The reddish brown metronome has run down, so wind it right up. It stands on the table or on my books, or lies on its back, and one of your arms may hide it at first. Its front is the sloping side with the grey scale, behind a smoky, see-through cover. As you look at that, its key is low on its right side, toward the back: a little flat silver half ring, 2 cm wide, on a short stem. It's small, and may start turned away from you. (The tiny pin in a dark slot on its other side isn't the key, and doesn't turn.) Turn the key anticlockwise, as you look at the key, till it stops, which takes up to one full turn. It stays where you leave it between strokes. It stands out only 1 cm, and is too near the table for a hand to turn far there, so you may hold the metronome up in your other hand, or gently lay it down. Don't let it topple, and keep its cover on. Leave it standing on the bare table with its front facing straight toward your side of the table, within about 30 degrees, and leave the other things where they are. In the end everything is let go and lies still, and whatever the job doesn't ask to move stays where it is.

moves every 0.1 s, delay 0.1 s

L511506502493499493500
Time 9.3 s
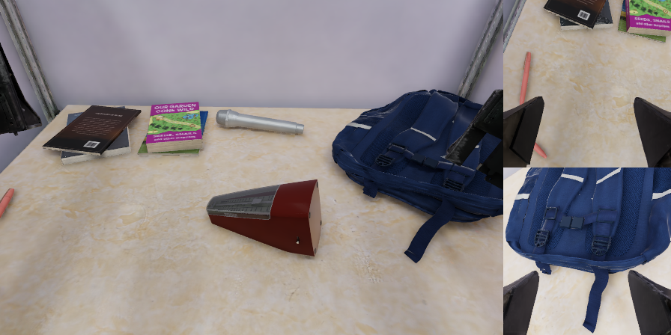C538 R587573350531534589586529459090 L416558345488542590597486520089

L522512504487498486500
L537518506478495478500
L544518507474491474500
L555522506469484471500
L563526505465479470500
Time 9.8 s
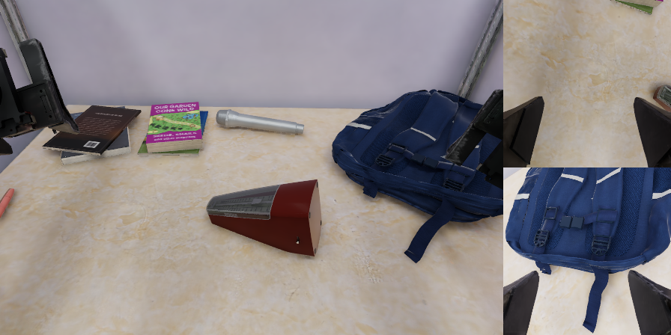C538 R587573350531534589586529459090 L428566348498564577593474524089

L570531504462475470500
L572530504462472471500
L574530503461470471500
L577530502460470471500
L577528502459470472500
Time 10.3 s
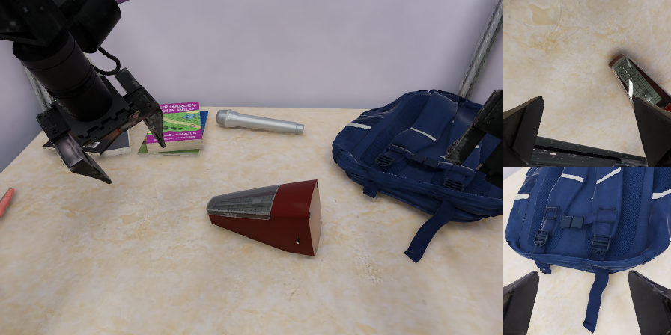C538 R587573350531534589586529459090 L456582353510592538573467560089

L577526501459471472500
L568519501461473474500
L560514500464476476500
L549506500468479479500
L542501500471483481500
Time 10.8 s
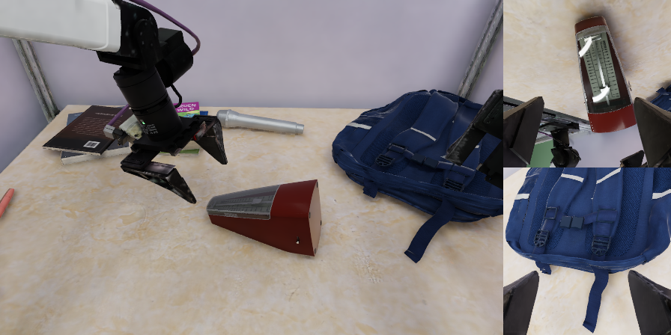C538 R587573350531534589586529459090 L482596356531595501543485589089

L529496497479488486500
L517492494486493491500
L508490492491496495500
L505490493494498497500
L503491494495498498500
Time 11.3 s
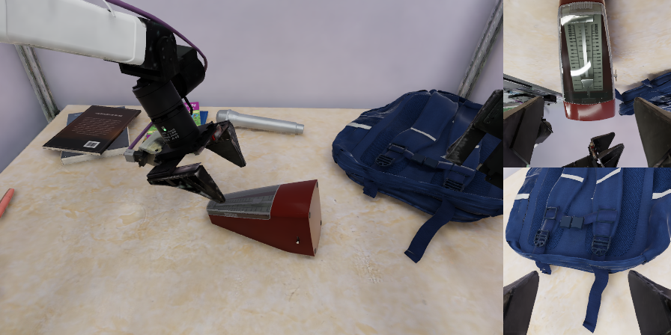C538 R587573350531534589586529459090 L490597357544589490531496595089

L503492494496499498500
L502493495497499499500
L501495496
L501496498
L500498499
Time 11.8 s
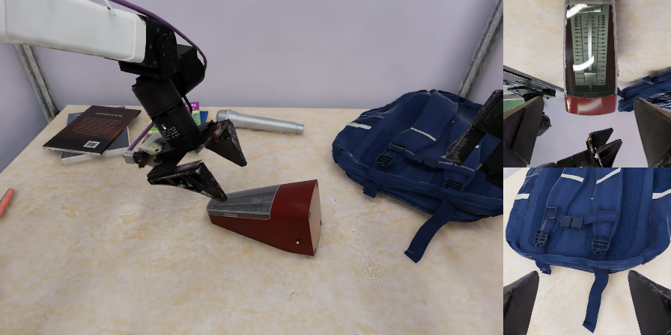C538 R587573350531534589586529459090 L491596355545588487529499596089

hold
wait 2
L503505500
L507510500
L510516499
L510521499500499500500
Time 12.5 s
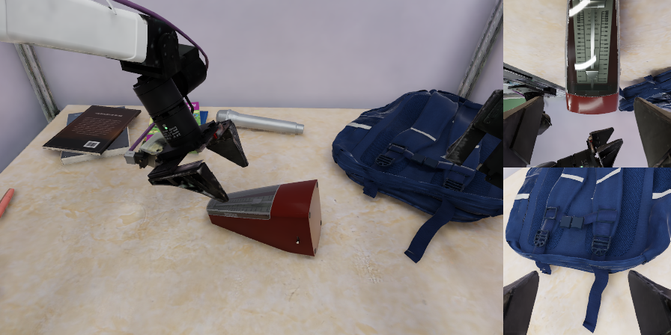C538 R587573350531534589586529459090 L492596355545588486530500596089

L509527498
L508530498
L509532498
L510533498
L511536497
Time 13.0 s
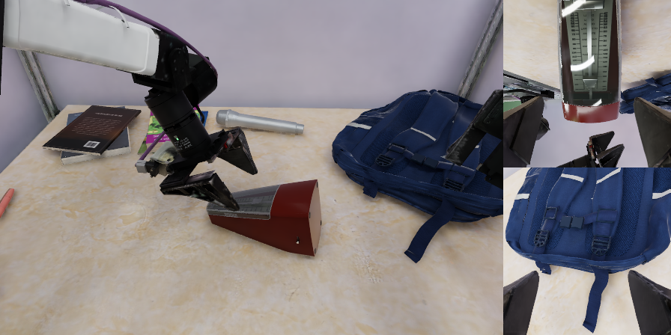C538 R587573350531534589586529459090 L496600354546588487529498596089

L511537496
L510536497
L508533497
L505527499
L502523499
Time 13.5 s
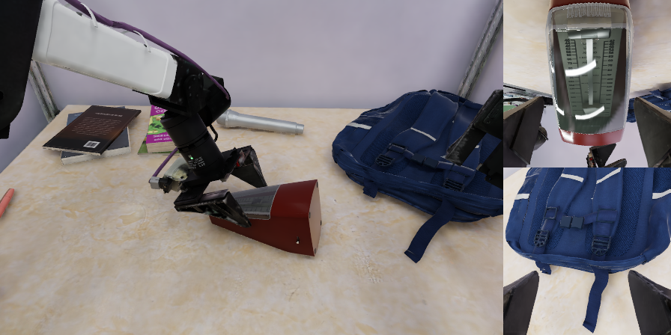C538 R587573350531534589586529459090 L501608352546588487529499596089

L500520499
L499519499
L498519497
L497519497498500503500
L496518497498500503500
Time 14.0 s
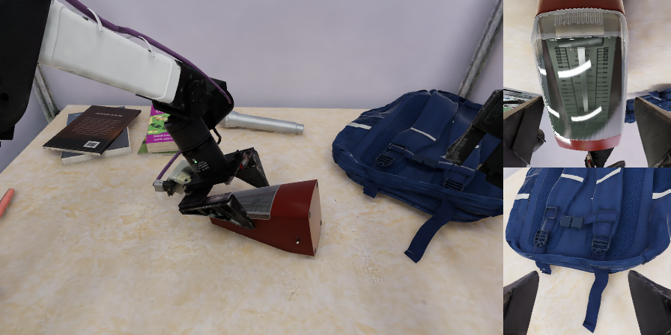C538 R587573350531534589586529459090 L502609353547588488529498596089

L496518497498500503500
L496517497
L496515497
L497510498
L498504500
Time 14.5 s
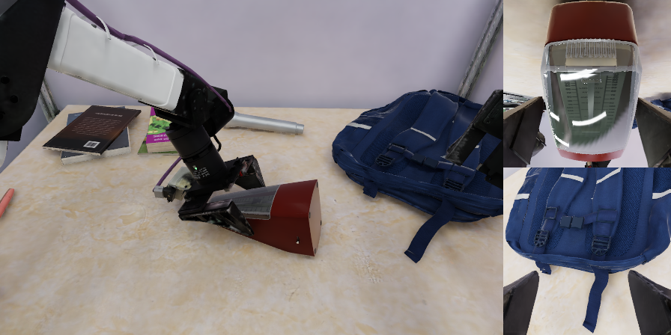C538 R587573350531534589586529459090 L501613352545588486529501596089

hold
hold
hold
hold
hold
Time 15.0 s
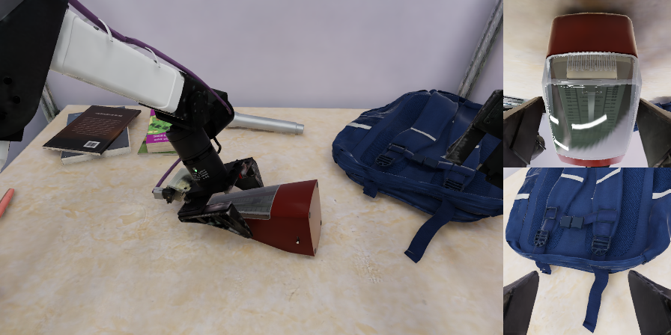C538 R587573350531534589586529459090 L501614352545589486529500596089

R500500500500500500460 L500499500500500499460
R500500500500500500460 L500499500500500499460
R500500500500500500470 L500499500500500499460
L500498499500500499460
L500498499500500500460
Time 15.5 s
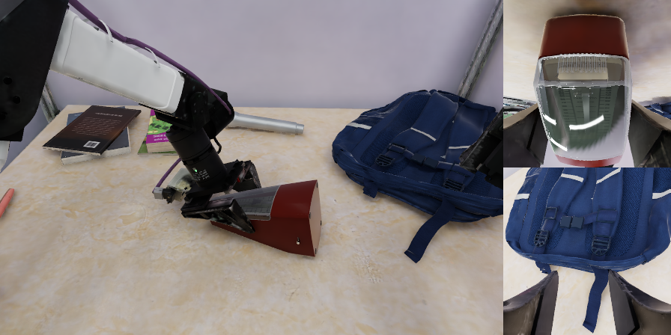C538 R587573350531534589586529459050 L501614352545589487528500596068

L500498499500500500460
hold
L500487500
L500475500502501500490
L497463502509506500490
L495452503516511500490
L493445506526518500490
L495440510533523498490
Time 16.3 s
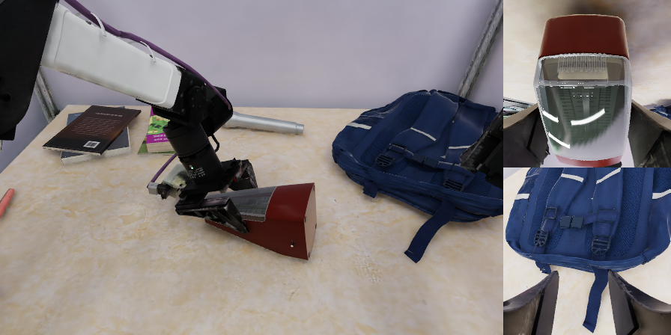C538 R587573350531534589586529459049 L498612351539591488532498595068

L497440513538526498490
L496444512539528499490
R486497505501495505500 L494450513540528501490
R473494511501490510500 L494453516541528502490
R456490516502484517500 L494451519542528504490
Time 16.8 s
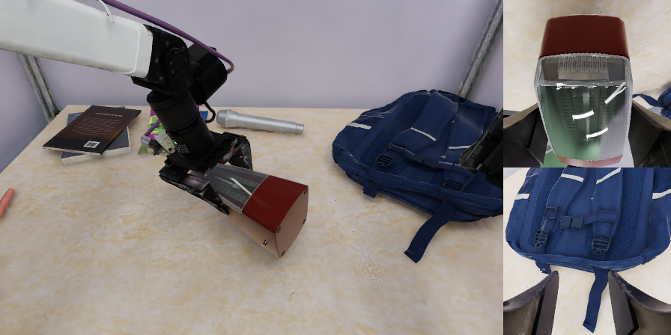C538 R587574350530534589586530459049 L492599352533594510559471576068

R443484519502480522500 L495448522544527504490
R430477520503476527500 L496444524545527505490
R422474519503474531500 L496442524546526505490
R414475515502472536500 L497440525546525506490
R409476513501471539500 L498438526547524507490
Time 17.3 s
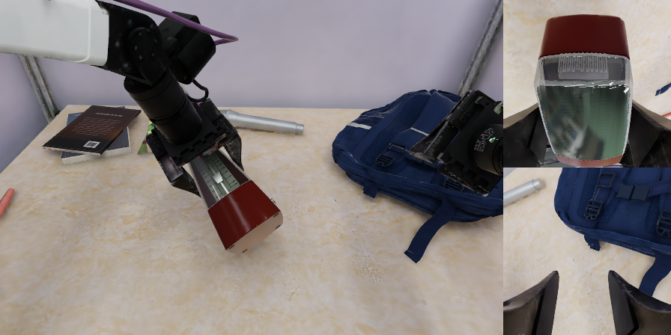C538 R566576356499543590584550478049 L486589353530589535582457538068

R406475509499470541500 L499436526548523507490
R405472506499470542500 L499433526549522507490
R405468503499468544500 L500430526550520507490
R405466500499467545500 L500426527551519507490
R413465497501467542500 L501424527552517507490
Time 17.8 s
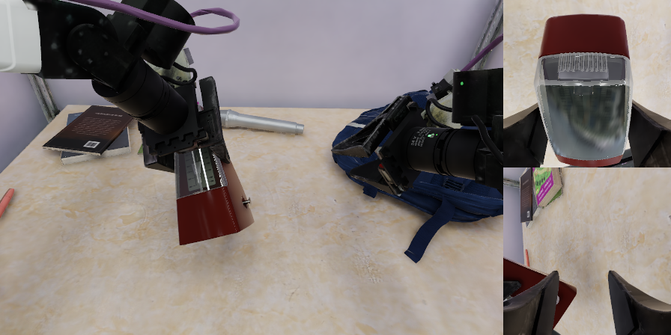C538 R534579358451542576558581493049 L481579353532575557593465494068

R421464494503467539500 L501422526551516506490
R437462493508470534500 L501423526549512505490
R450460494511474530500 L502422525547510503490
R462460495514478525500 L502424524544507501490
R468461495515480521500 L502425522541505499490
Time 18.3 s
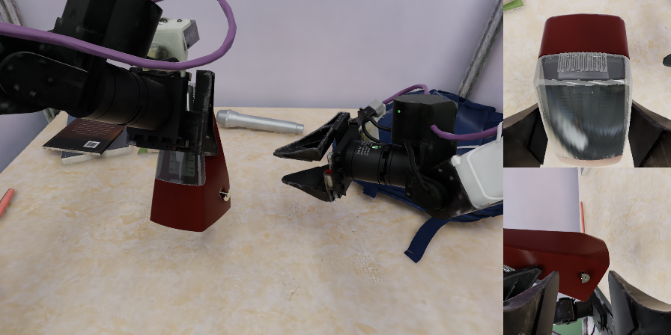C538 R510582357418522553525597498049 L479570354538556574592488462068

R478464495514485516500 L504429522534502496490
R485468495512490511500 L506434522528500492490
R491472495510493507500 L507438521523498490490
R492477497508495505500 L507442519521498489490
R493481498506496504500 L506444518519497488490
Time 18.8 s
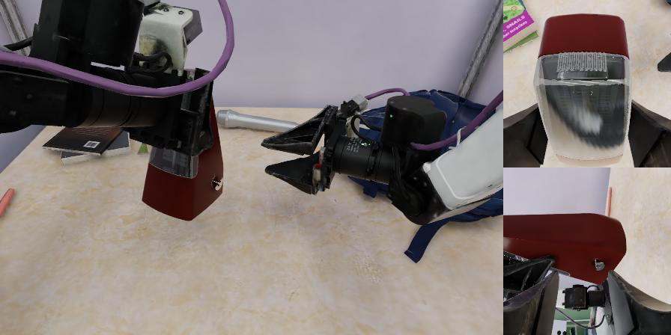C538 R505576356411507545512599508049 L478566355540547579589501455068

R493482498505497504500 L506444518519497488490
R494485499505497503500 L507446517518497488490
R497491499503498502500 L507450515516498488490
R499495500 L508457513514499489490
L509464511511500490490
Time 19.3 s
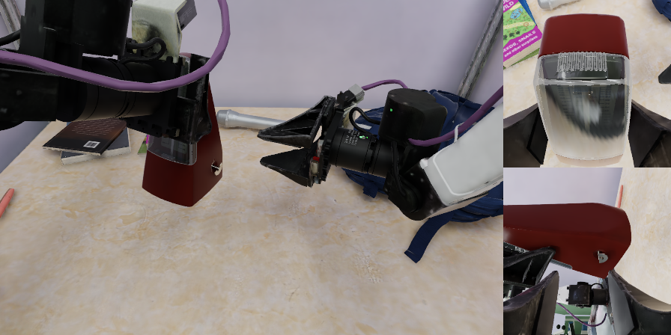C538 R503572356409502542508599513049 L477560357539539583590502456068

L508472509508500492490
L506481506506500494490
L504490504503500496490
L503497502
L501502500
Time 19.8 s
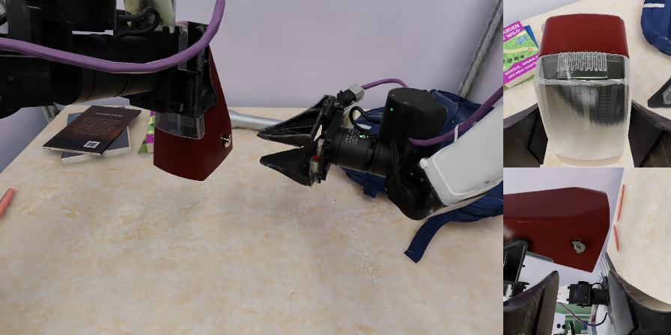C538 R503571356409501541508599513049 L479551359541528586590499457068

L501504499
L501504499
L501504499
L501504499
L501504499
L501503499
L501504500
L501503499
L501503500
L500503500
L500503500
L500503500
R492499501503500498500 L500503500
R484498502507500497500 L500503500
R479497502510500496500 L500503500
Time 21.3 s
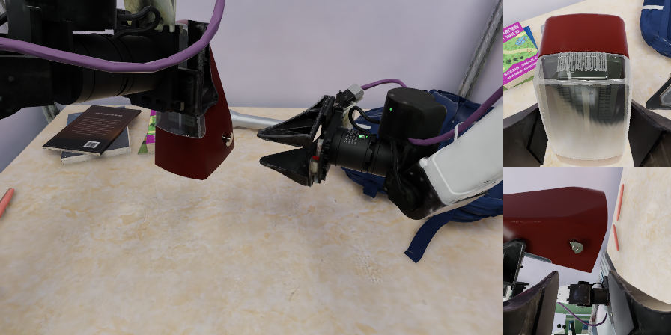C538 R502571356409502541508599513049 L480551359542528586590499457068

R479498502512500495500
R484502503512501495500
R486505503512502494500
R487506502512502494500
R486506502512502493500
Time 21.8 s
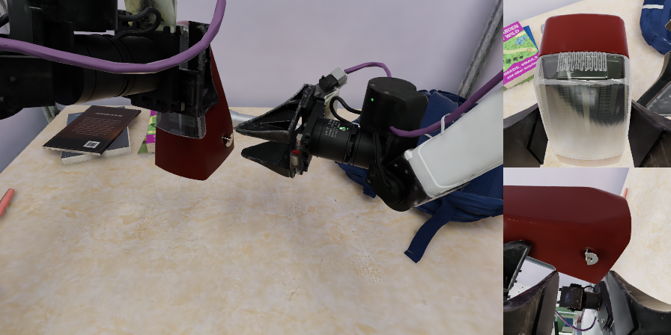C538 R495568355408500539511596527049 L480551359542528586590499457068

R487507504509502495500
R489507506506502496500
R491508507504502497500
R491510507502502497500
R492512506500501497500
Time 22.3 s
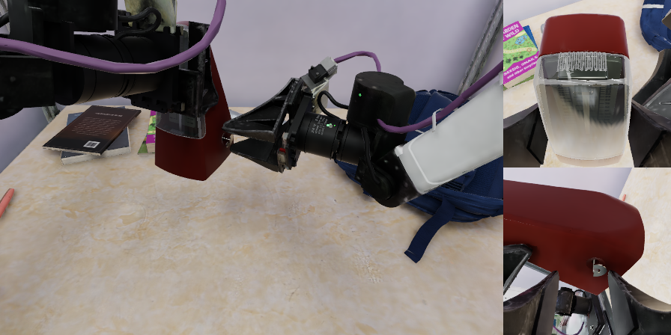C538 R490566355408498540514593535049 L480551359542529586590499457068

R492512505
R495512505
R497512504
R497512503
R498512503
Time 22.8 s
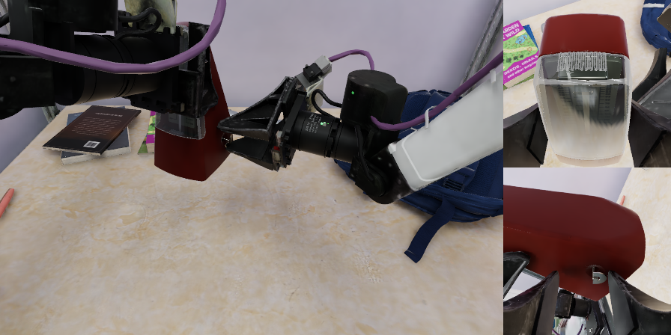C538 R489566356408499540514592535049 L479551359541529586590499457068

R498512503
R498512503
R498510502
R498505501
L501498500
L502498500
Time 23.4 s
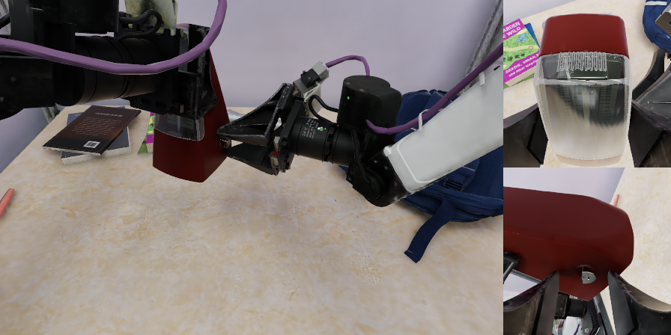C538 R488570357408501540516592534049 L479552359541530586591500458068

L502498500
L502498500
R500499500500500500460 L501498500
R500499500500500500460 L502498500
R500499499500500501463 L502498500
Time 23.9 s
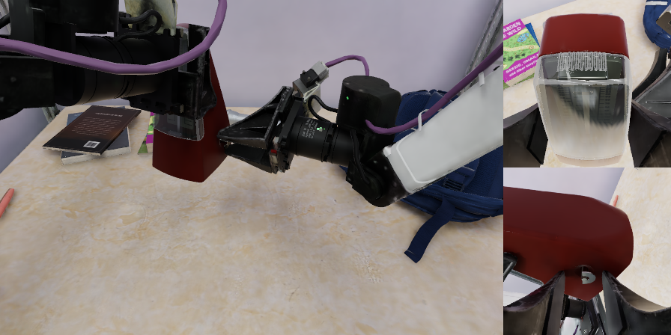C538 R488570358409502541518592534025 L479552359540530587591500458068

R500496498501499502489 L502499499
R500496498501499502489
R500496498501499502489
R500495498510499498490
R500495498519499493490
R500494498537499486490
R500493497551500479490
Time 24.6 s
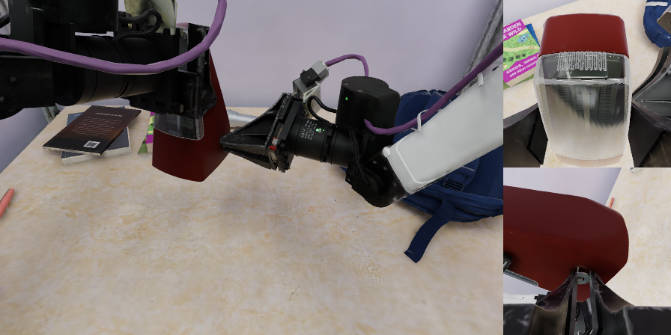C538 R488570358409502542520589541012 L479552359540530587591500458068

R500492497561500474490 L501498500
R500492496565501472490 L502499500
R500492495567501471490 L502499499
R500493494568501470490 L502499499
R500494493569501470490 L502500498
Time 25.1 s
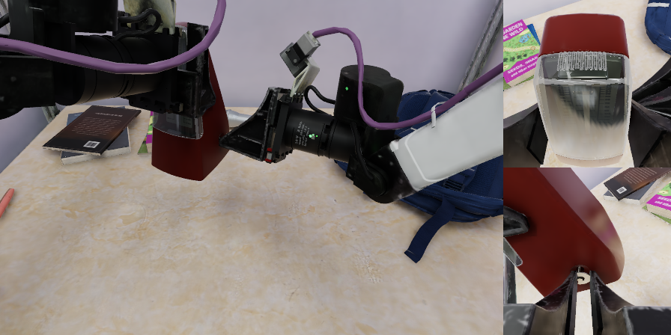C538 R487568356409501542540535585012 L478552360540529587591500458068

R500495492569500470490 L502500498
R500496492568500470490 L503500498
R500497491568500470490 L503500498
R501498491568500470490 L503500498
R501498491569500469490 L503500498
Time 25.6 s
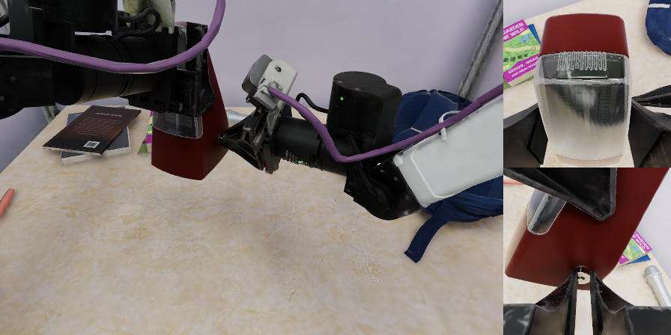C538 R486568354410500543537451579012 L478552360539529587591500459068

R501499491569500469490 L503500498
R500500492569500469490 L503500498
R499501492562499473490 L502501498
R499502492554499476490 L501502498
R499502493541499482490 L502502498
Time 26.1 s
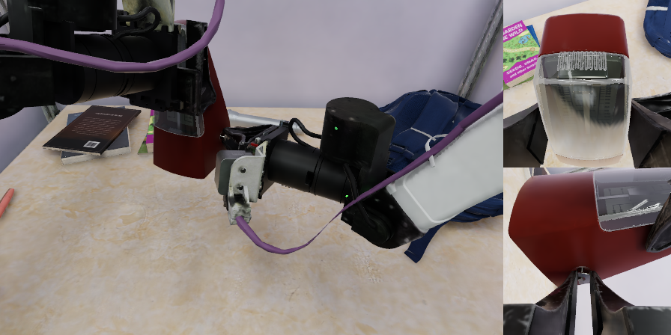C538 R485570352410500543509402520012 L479551360540528587591499459068

R500501493530499486490 L502502497
R500501494519499491537 L502502497
R500501494511499494537 L502502497
R499502494506498497533 L501503498
R501511496501499496500 L502501498
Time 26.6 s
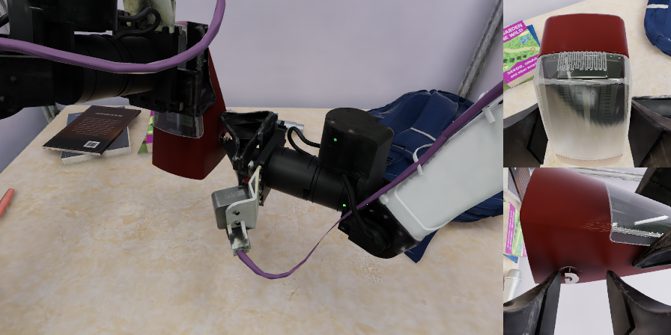C538 R485568352409497542498401487047 L479551360540529587591500458068

R501512496499499496500 L502500499
R501511496499499497500 L501500499
R501512496498499497500
R509511493498499497500
R516511491497499497500
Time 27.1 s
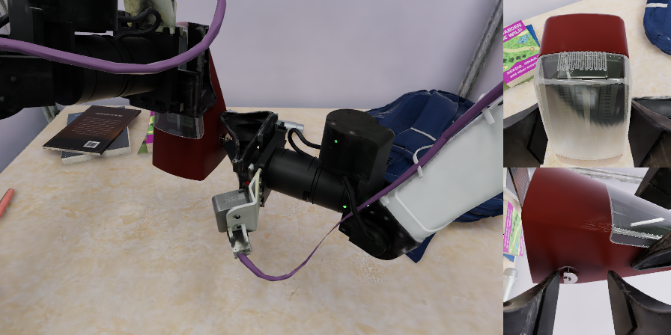C538 R485569351409497542496401485048 L479552360541529587591500458068

R521508489495499499500
R524498491494500502500 L496498503
R519491495484500509500 L493498505502496500490
R516491500473501513500 L489498507502494502490
R512494504453501521500 L488498507502494502490
